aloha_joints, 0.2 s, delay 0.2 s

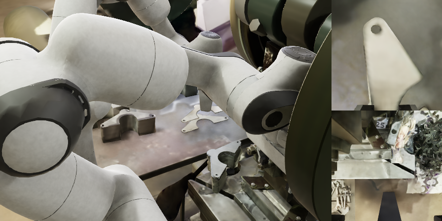R joints 0 -38 1 -158 1 120 46, 334 -226 310, 1 1 -100, -2 -100 -1, 78. L joints 47 32 -31 -126 29 150 75, 529 354 66, 0 -3 -100, -59 -81 3, 21. Camera -148 -672 906, 36 73 -58, 90 -45 -1
[0.815, 0.555, -0.538, -2.199, 0.508, 2.619, 1.309, 0.27, -0.005, -0.665, 0.011, -2.757, 0.019, 2.102, 0.795, 1.00]

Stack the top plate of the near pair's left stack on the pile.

[0.745, 0.635, -0.452, -2.140, 0.593, 2.651, 1.251, 0.20, -0.005, -0.665, 0.011, -2.757, 0.019, 2.102, 0.795, 1.00]
